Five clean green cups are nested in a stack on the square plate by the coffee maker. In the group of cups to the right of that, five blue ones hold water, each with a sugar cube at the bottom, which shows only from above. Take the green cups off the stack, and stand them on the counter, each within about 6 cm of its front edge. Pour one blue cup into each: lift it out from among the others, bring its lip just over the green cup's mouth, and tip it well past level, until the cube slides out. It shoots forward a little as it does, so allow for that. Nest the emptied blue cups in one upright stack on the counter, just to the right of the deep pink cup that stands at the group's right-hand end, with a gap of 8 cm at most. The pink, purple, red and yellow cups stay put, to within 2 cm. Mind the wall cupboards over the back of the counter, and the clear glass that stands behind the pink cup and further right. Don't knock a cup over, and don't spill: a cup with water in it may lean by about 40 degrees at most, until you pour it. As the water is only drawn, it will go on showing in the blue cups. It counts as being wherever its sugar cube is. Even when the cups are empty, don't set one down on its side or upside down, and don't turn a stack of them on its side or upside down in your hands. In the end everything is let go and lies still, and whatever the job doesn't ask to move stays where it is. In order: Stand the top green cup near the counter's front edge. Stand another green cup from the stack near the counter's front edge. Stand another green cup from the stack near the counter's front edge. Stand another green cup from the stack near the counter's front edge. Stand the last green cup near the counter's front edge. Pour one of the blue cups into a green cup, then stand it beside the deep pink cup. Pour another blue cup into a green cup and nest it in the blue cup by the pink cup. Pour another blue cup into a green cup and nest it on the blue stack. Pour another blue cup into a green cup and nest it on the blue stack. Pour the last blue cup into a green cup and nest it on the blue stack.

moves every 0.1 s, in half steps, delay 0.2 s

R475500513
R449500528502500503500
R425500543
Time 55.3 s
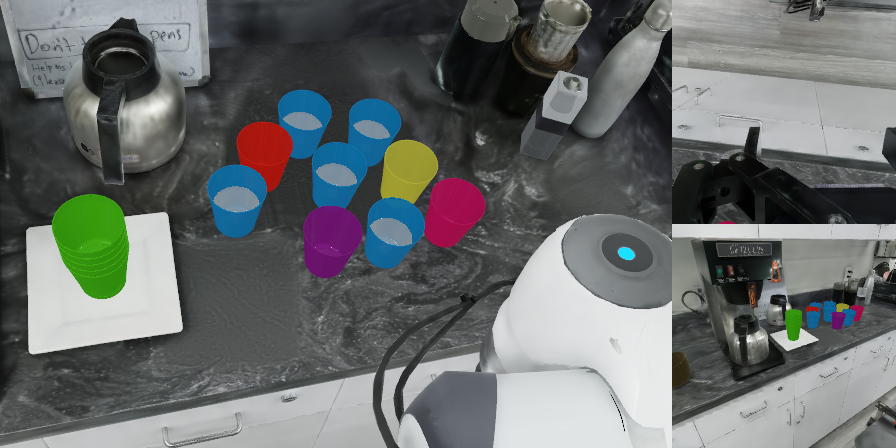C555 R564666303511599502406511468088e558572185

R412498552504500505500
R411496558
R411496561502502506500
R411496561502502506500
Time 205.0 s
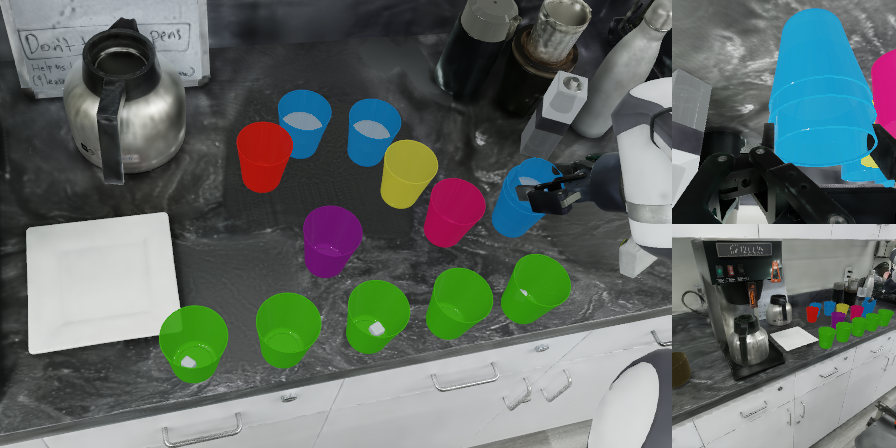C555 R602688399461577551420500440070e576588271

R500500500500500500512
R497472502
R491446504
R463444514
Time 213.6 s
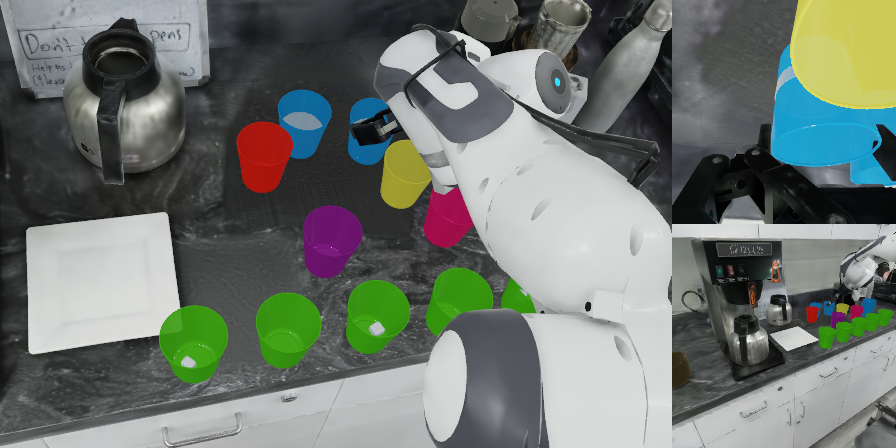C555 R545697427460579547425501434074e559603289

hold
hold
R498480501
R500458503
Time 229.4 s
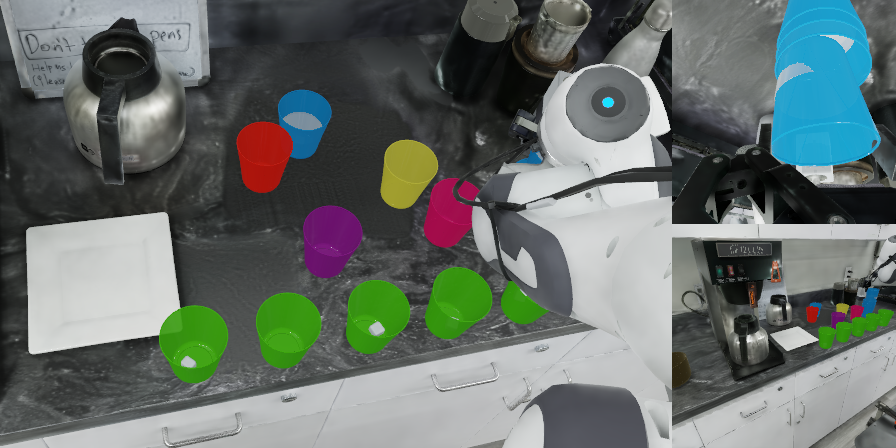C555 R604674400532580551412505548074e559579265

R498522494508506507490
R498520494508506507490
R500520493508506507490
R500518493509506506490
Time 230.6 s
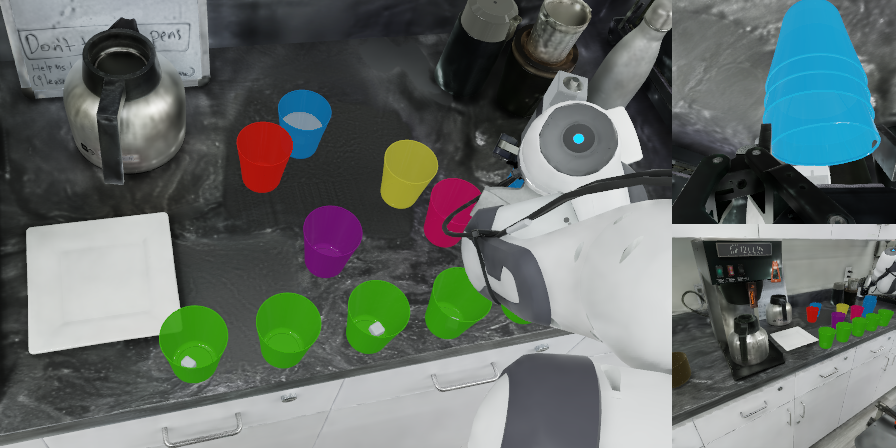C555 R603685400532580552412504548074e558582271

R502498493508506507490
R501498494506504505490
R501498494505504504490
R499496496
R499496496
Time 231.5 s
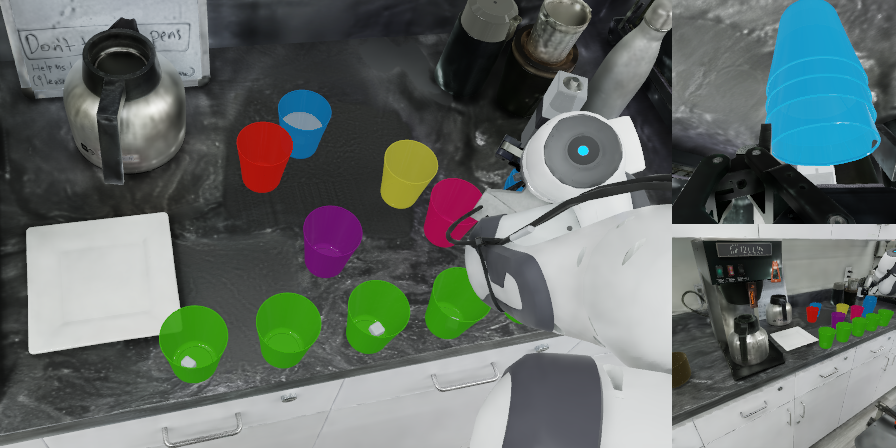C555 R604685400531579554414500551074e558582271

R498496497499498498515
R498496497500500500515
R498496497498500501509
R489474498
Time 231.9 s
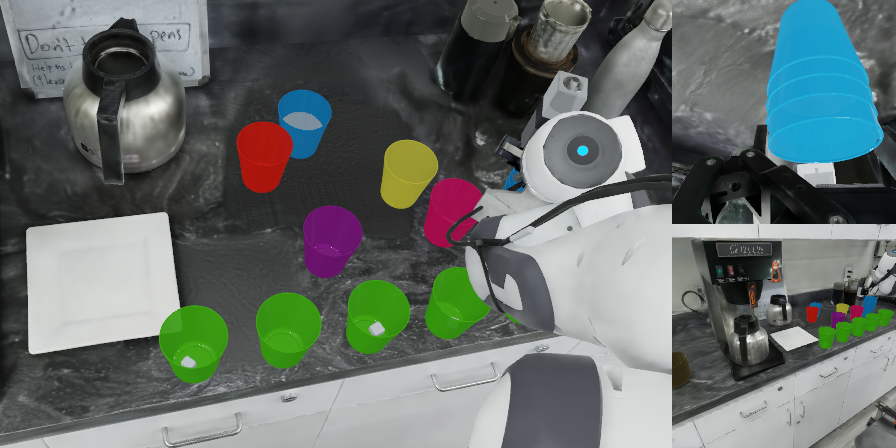C555 R604685400531578554414500550083e558582270

R484450499498496501500
R459448505497494500500
R437454512496490501500
R419476515496488501500
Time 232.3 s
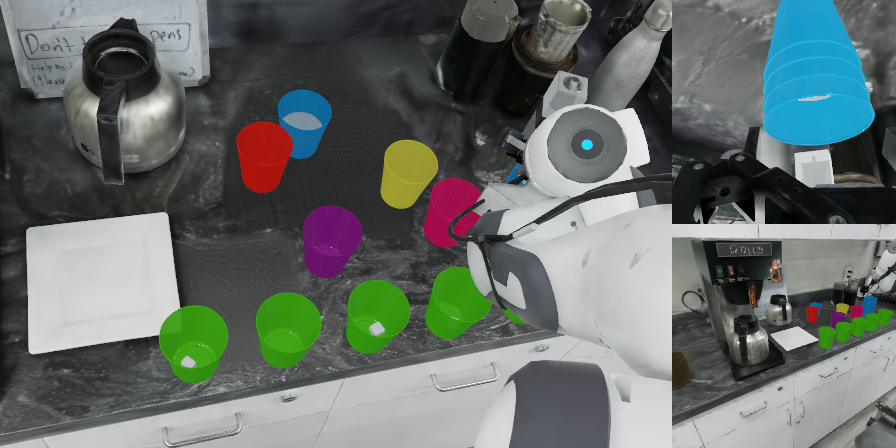C555 R603680401531577555413499550089e558581269

R407498519493486500500
R405512520493486500500
R405520520494486499500
R408520523494486499500
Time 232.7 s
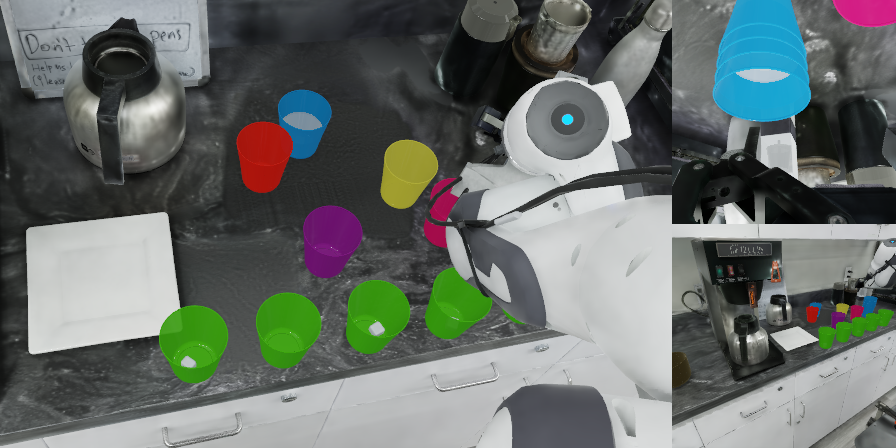C555 R591675403528577557411499545089e556579266

R410522526494486499500
R413524530496488498500
R412526532496488498500
R413526537496488498500
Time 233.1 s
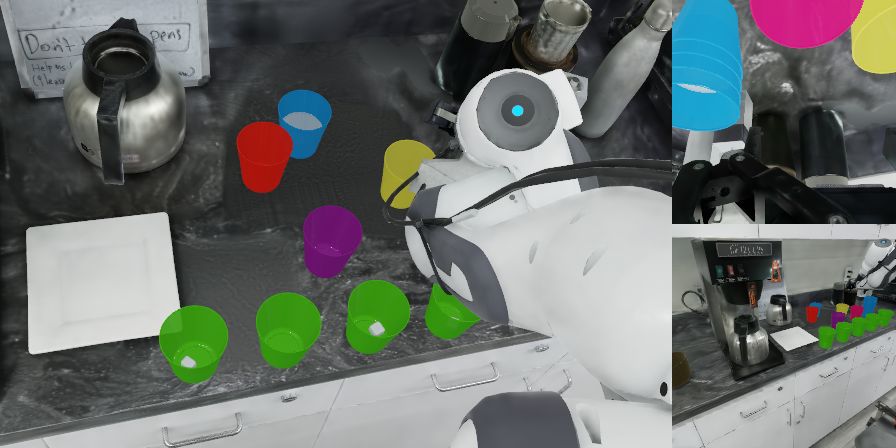C555 R576676405523578558407499538089e552579266

R412526542497490500500
R413526547499490498500
R412526550499490498500
R412526550499490498500
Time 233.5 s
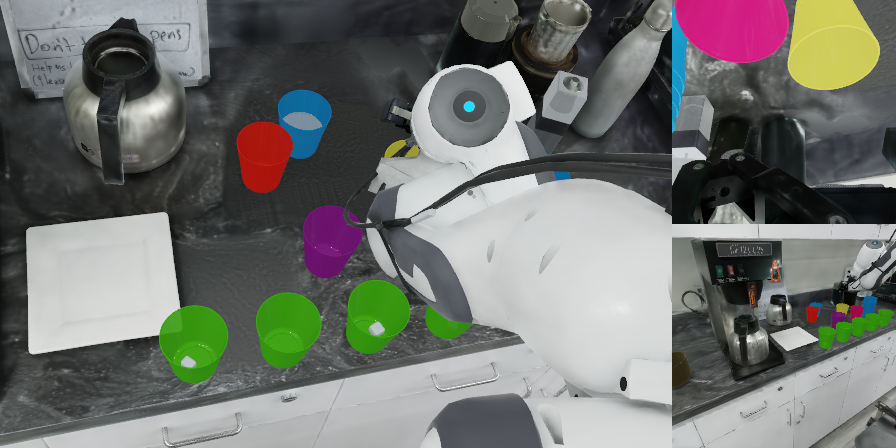C555 R562677407518578559405499531089e549579267

R411526551499490498500
R411526551497490500500
R411526551497490500500
R411528551497490500500
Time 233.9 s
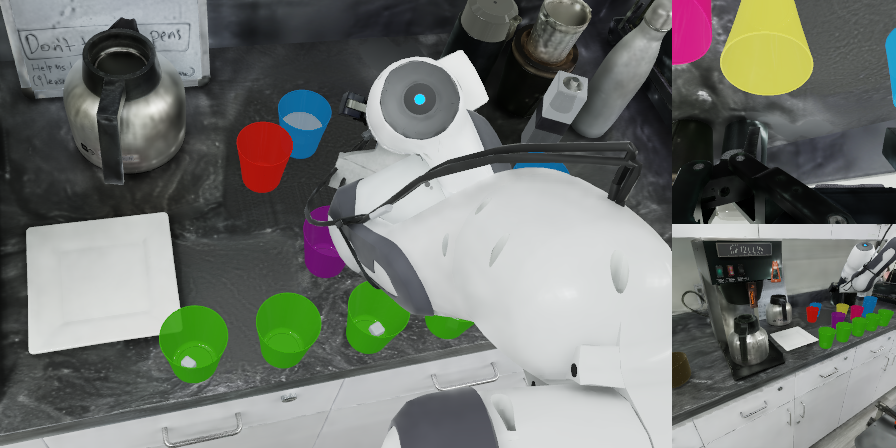C555 R548679411514578561403499524089e546582270

R411530551499490498500
R438528543499494498500
R441530541499494498500
R450532540497496500500
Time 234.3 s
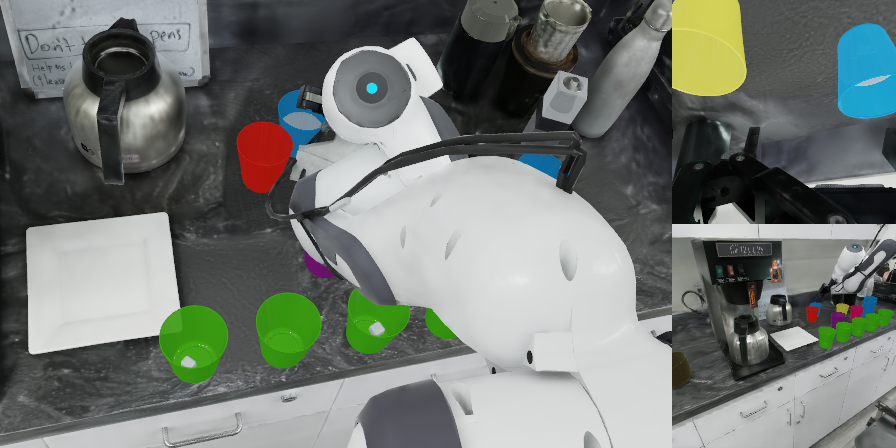C555 R534680415510578562402499517089e542584273

R450532540497496500500
R460528534
R468534531
R474536529497498500500
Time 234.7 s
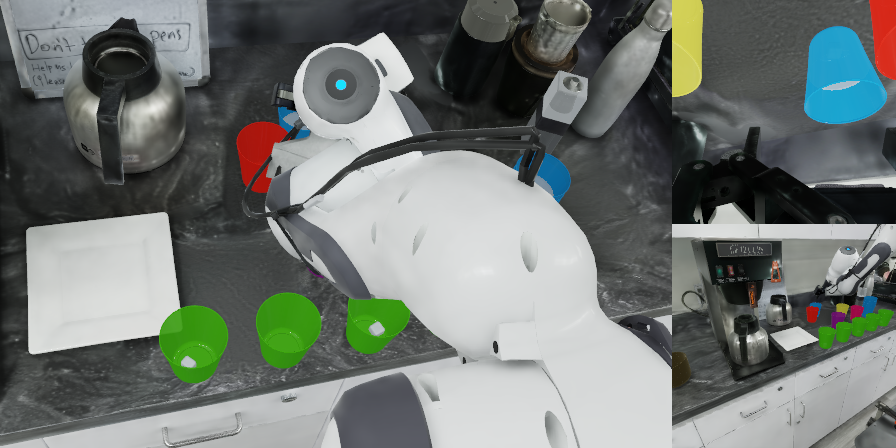C555 R527682417508578562401500514089e540587275

R479538528
R480538527
R482536526
R482534526
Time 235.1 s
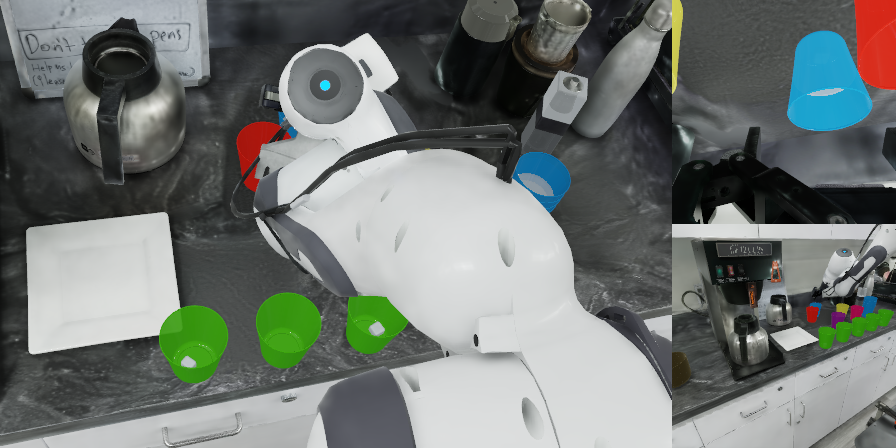C555 R523685418508578562401500512089e539589277

R482532526498500501500
R483530525
R488526524
R489524523
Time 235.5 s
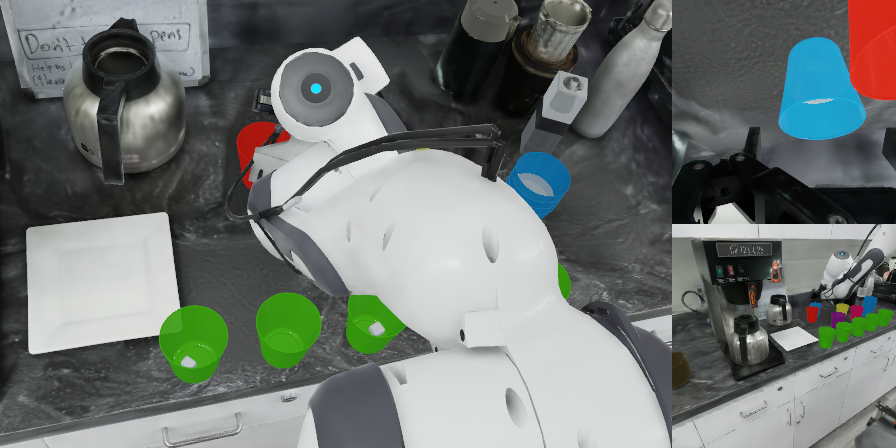C555 R522687419507579561401501511089e538590278

R491520522
R493518520
R493518520
R493518520
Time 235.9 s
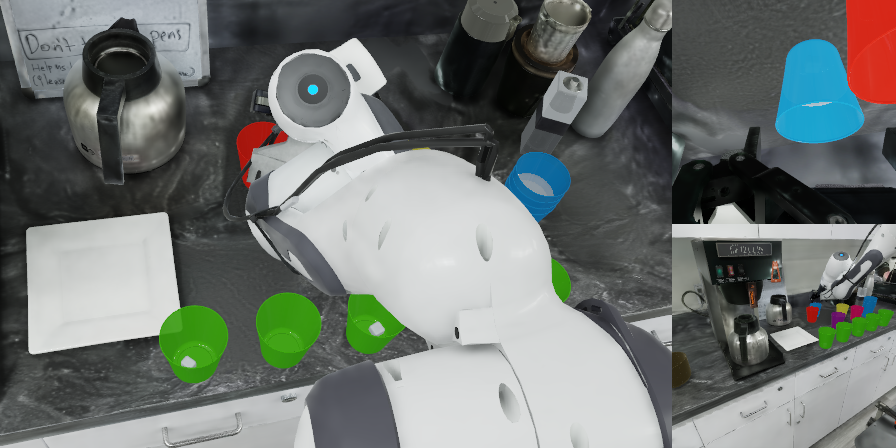C555 R521688419507579561401501511089e538591279

R493518518
R495514514
R499508508
R502502503
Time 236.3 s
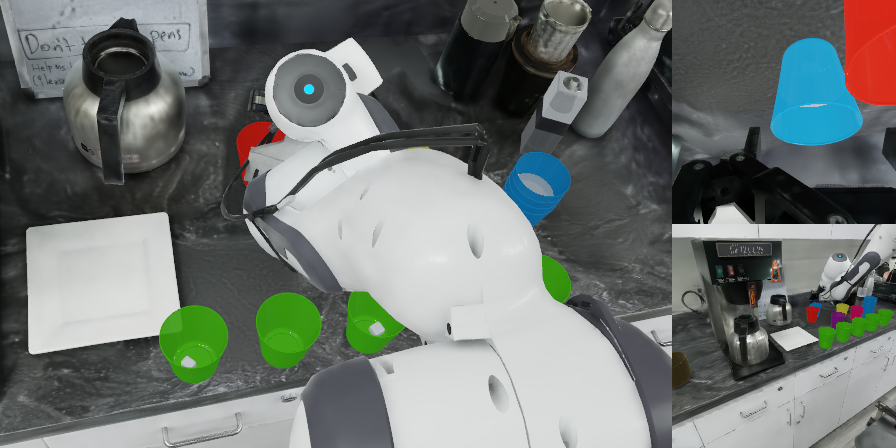C555 R520690421507579561401500511088e537593280

R504496499
R505496496
R504496495
R501498494
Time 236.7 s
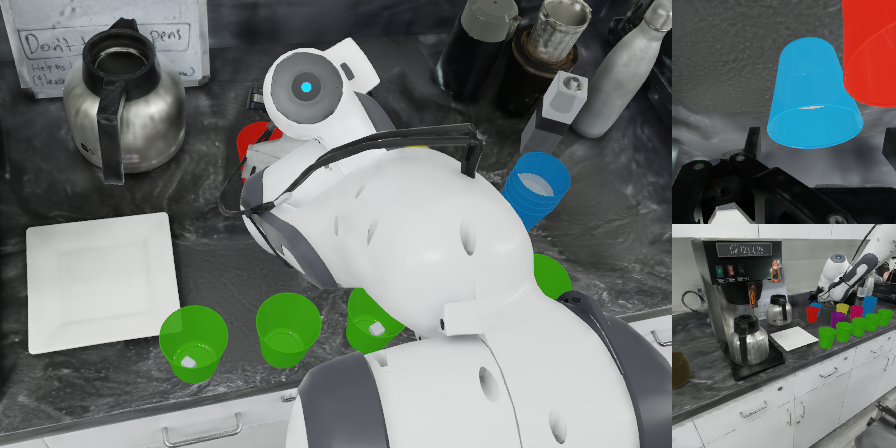C555 R520691422507579561401500512088e537595281

R500498493
R500498493
R501498494
R501498494
R501498494
R502508506
R502518513
R501522519
R502526526
R501528532
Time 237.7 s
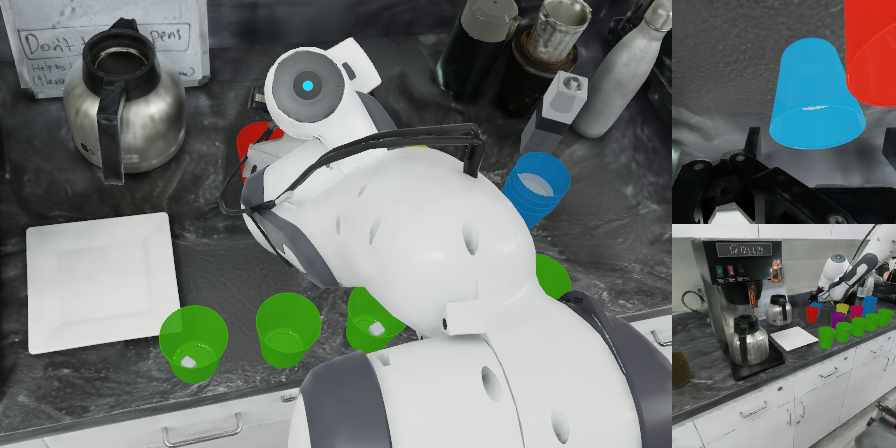C555 R520691422507579561401500513088e537595282

R500528534
R499526536
R499524536
R499524536
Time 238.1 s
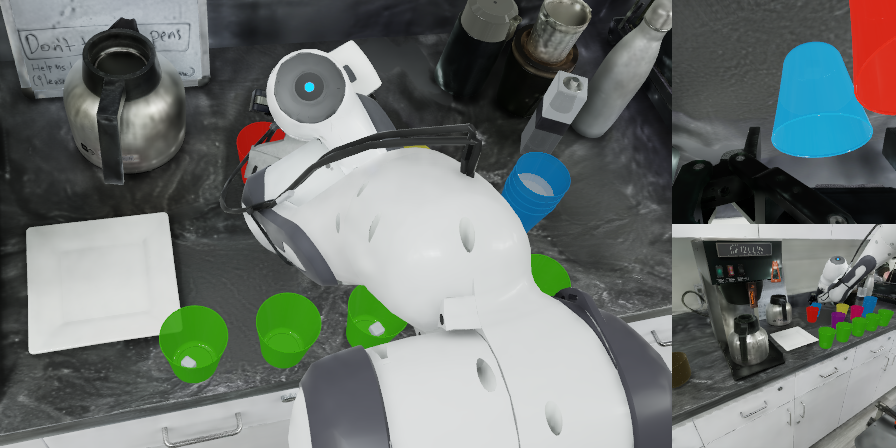C555 R521694423507579560401500513088e537597283

R499522536
R498518531
R499514526
R498512521
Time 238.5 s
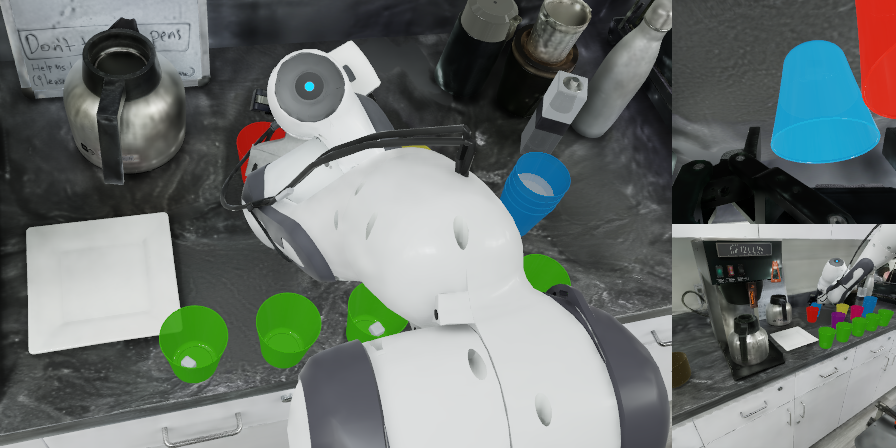C555 R521696426507579560401500513088e537599285

R497510517
R497510517
R497508517
R496508515
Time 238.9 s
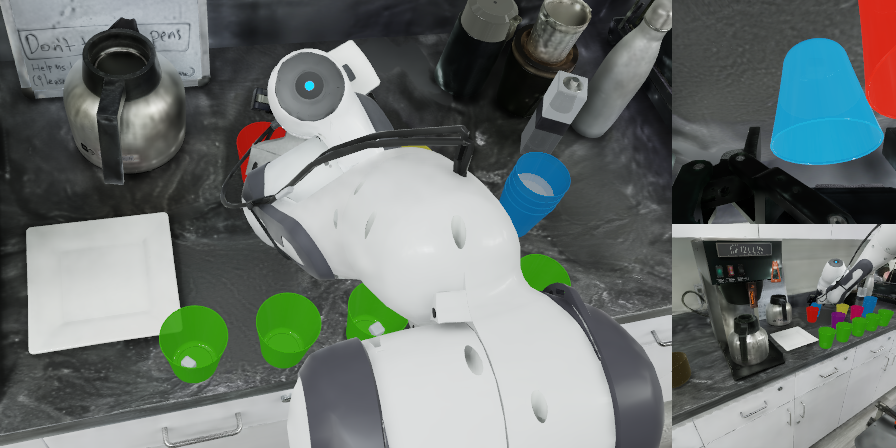C555 R521696427507579560401500513088e537600286

R498508511
R499504508
hold
hold
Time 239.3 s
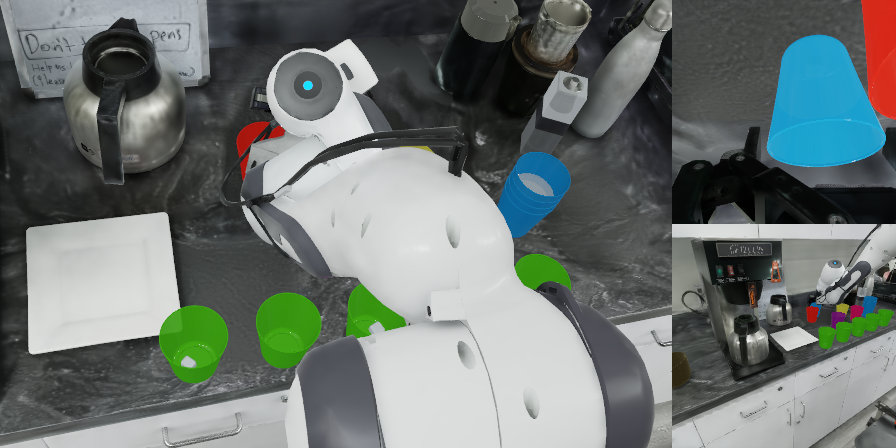C555 R521698428507579561401500512088e537602287

R500496497
R499498496
R499498496
R499498496
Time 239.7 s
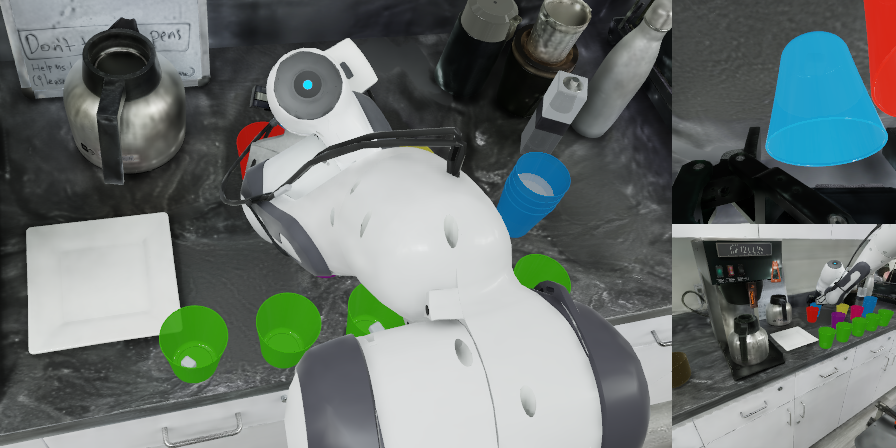C555 R521698429507579561401500512088e537603287

R501498494
R501498494
R501498494
R501498494
R501500494500500500460
R501500494500500500460
R501500494500500500460
R501500494500500500460
R501502494500500500460
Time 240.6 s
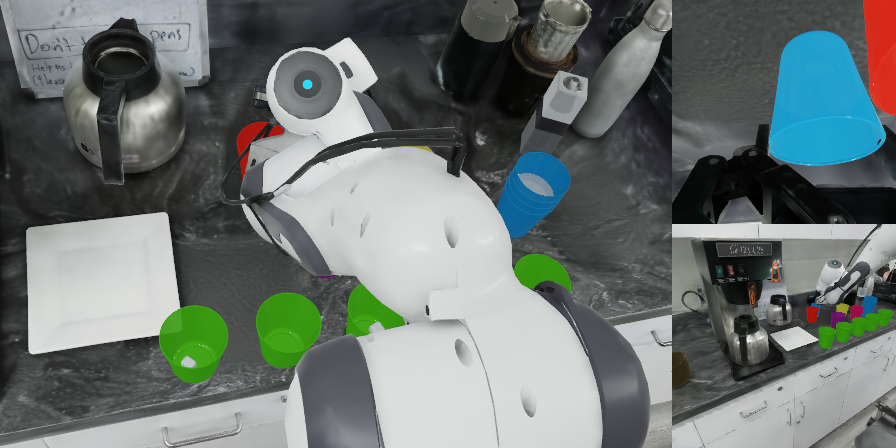C555 R521697429507579561401500512075e537603287

R501502494500500500460
R501504494500500500460
R502502496
R500502497
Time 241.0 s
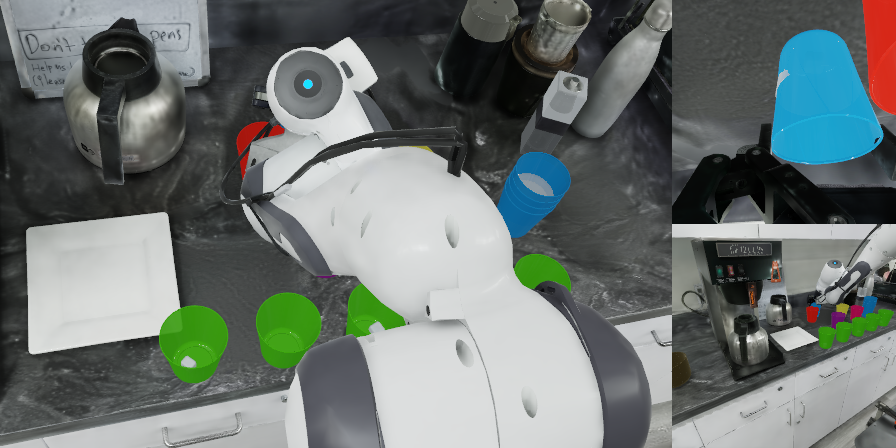C555 R521697429507579561401500512074e537602287

hold
hold
hold
R500480503
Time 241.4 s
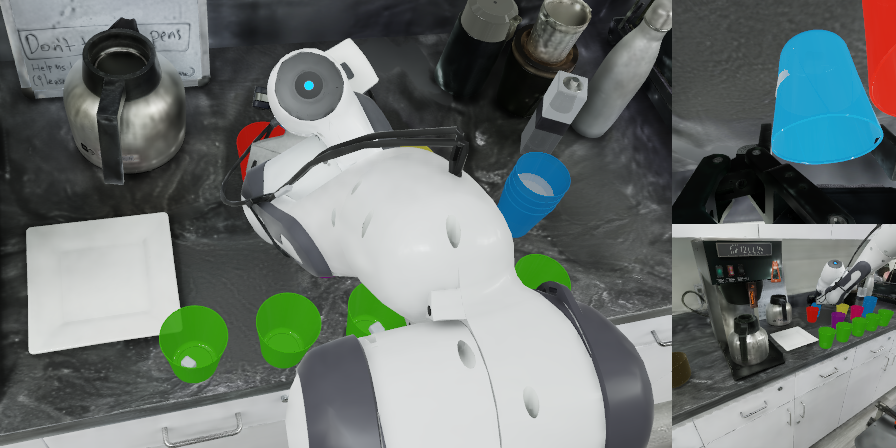C555 R521697429507579561401500512074e537602287

R501458504
R499430506
R499404506
R500386503
R498380501
R500380497
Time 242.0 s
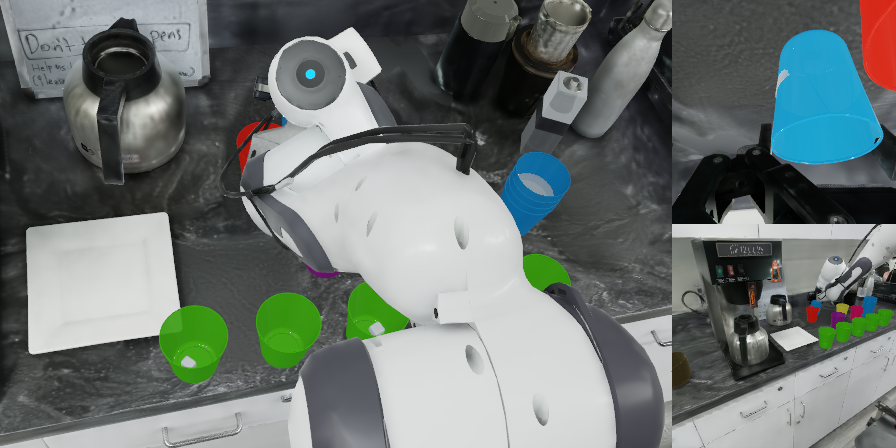C555 R521691429507578562401500512074e538599285

R501386494
R500398473498502501490
R497410455498506501490
R495434429497508500490
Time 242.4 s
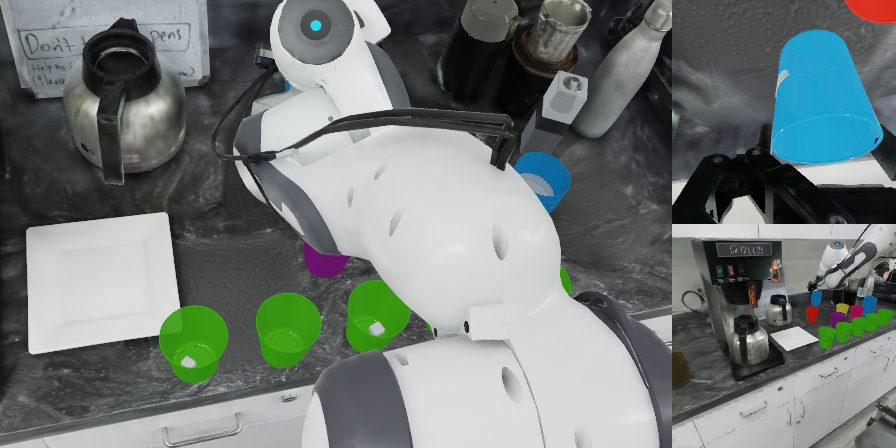C555 R520675429508578562401500512073e539593280

R492452412497512500490
R491468400498514501490
R495478395500516500490
R497482395500516500490
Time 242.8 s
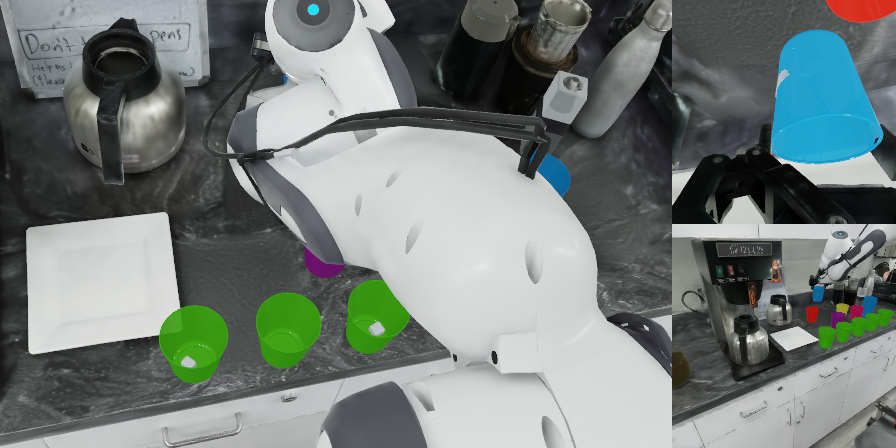C555 R519668420509579561401500514073e539585273

R499482397503516500490
R495480399503516500490
R495478402504516499490
R495476402506516501490
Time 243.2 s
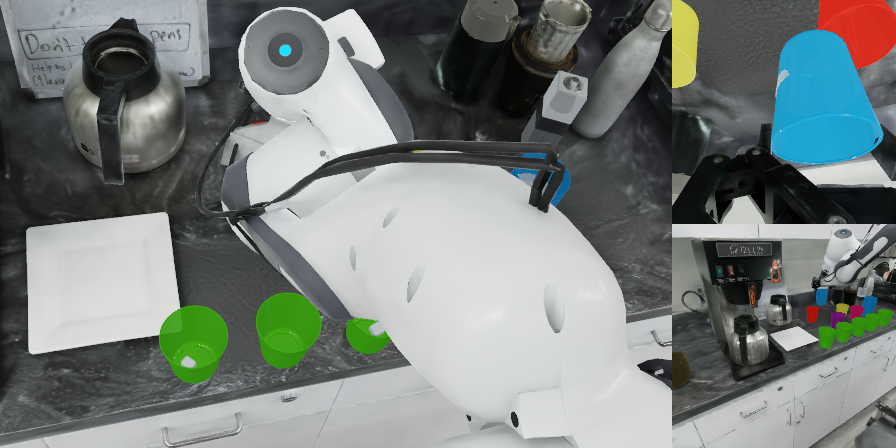C555 R518669405513580559402501521073e538578263

R496476404504516499490
R496476404504516499490
R497474405504516499490
R497472408504516499490
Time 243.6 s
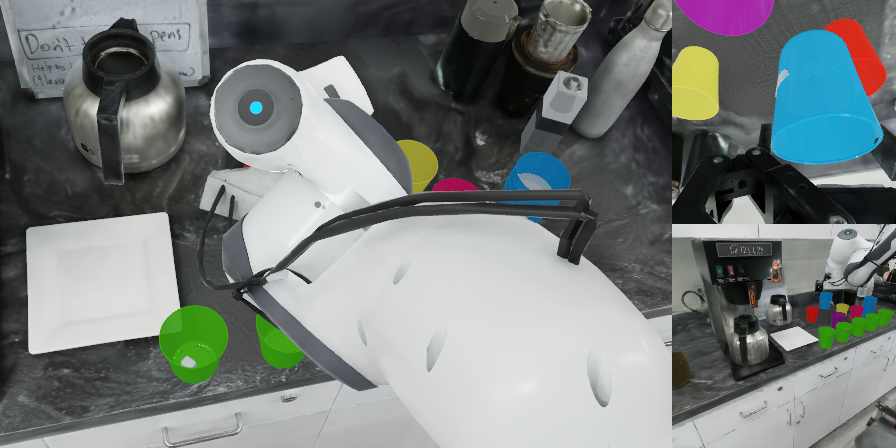C555 R516670390517580558404501527073e540573253

R498472410506516501490
R498470412507516500490
R496470414507516500490
R496468414506516498490
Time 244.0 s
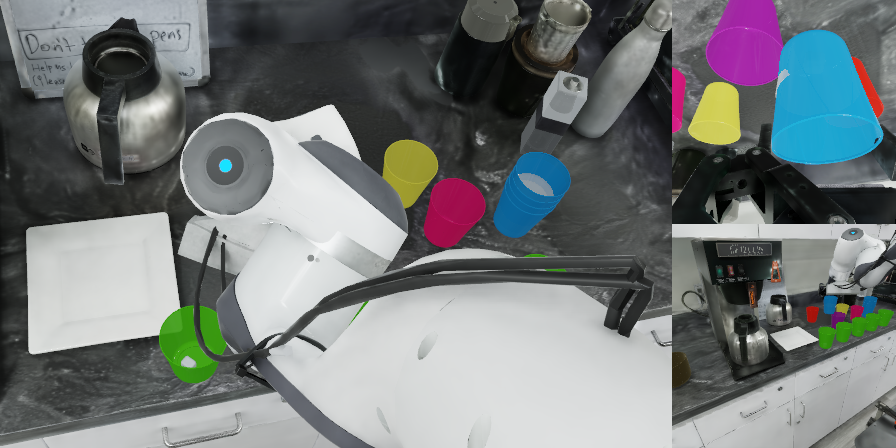C555 R515672375520580556405501533073e543568244

R494468415506516498490
R493468416498516504490
R493468416490516507490
R491468417481516511490
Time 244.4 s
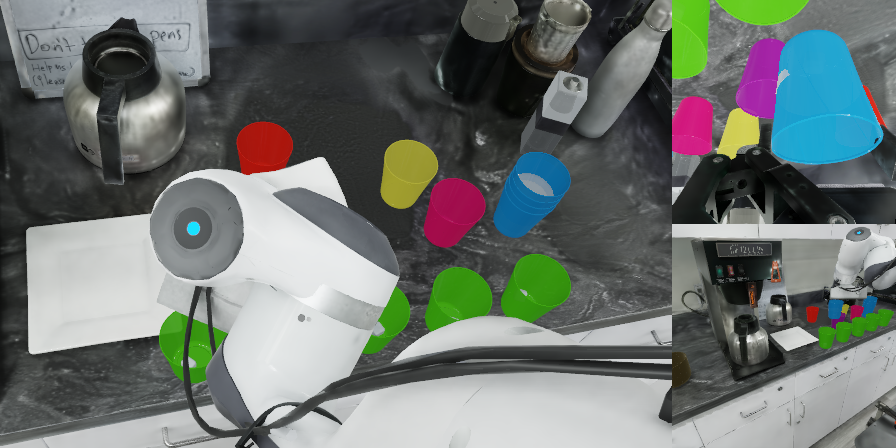C555 R514673361523581553408501539073e547566235

R490470416475516513490
R491468444483510510490
R490468450484506509490
R491470457484506509490
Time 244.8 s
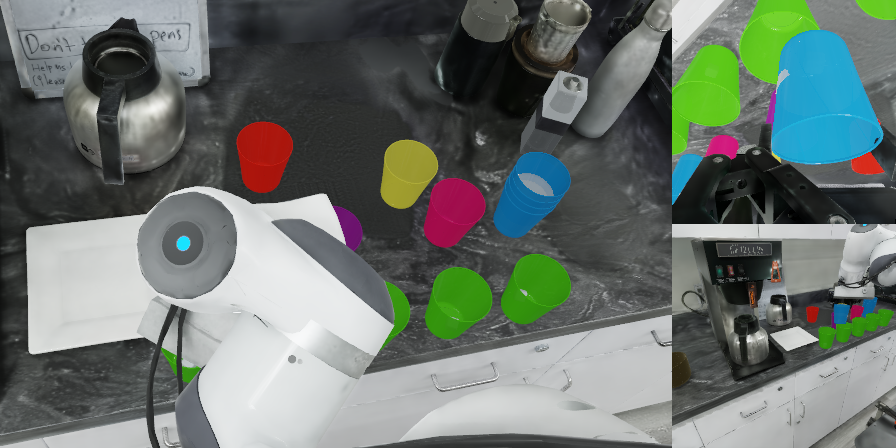C555 R513674346522588542411500546073e551565227

R491472457484506509490
R491468474490504507490
R491468482492502506490
R491468484492502506490
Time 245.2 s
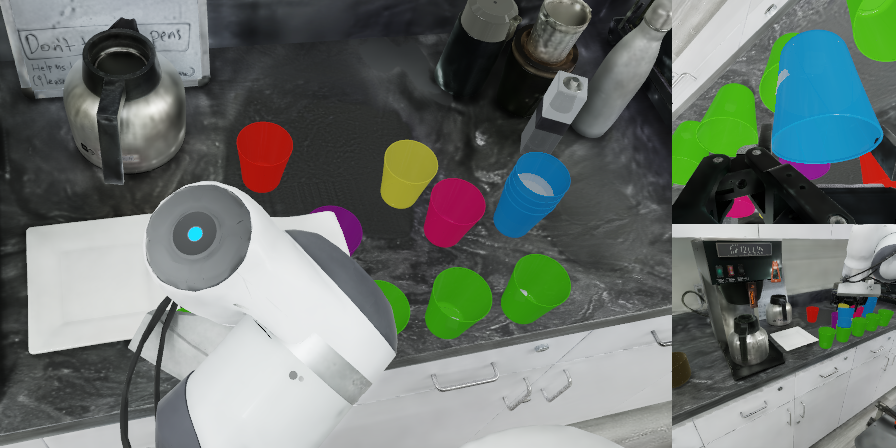C555 R512674337519592533413501549073e554564223

R492468486492502506490
R493468490495502506490
R492468493496502505490
R494468495496502505490
